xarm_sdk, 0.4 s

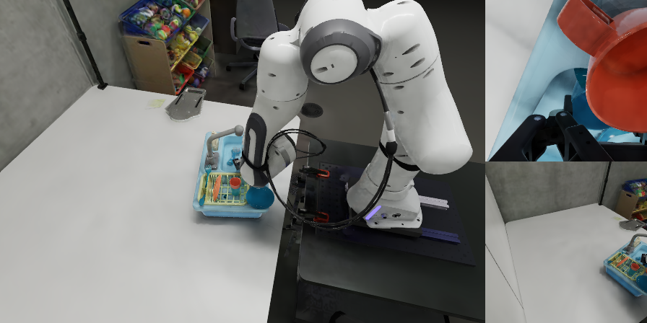R 428 -123 83, 15 -26 -95, 80 60 -3, 55. Camera 300 543 908, 14 -63 -76, -98 -22 0
arm.set_servo_cartesian([427.5, -122.6, 82.7, -177.9, 17.6, 127.3])
arm.set_gripper_position(531)

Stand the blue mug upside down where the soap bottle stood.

arm.set_servo_cartesian([425.6, -113.8, 138.2, -178.6, 17.2, 126.6])
arm.set_gripper_position(146)
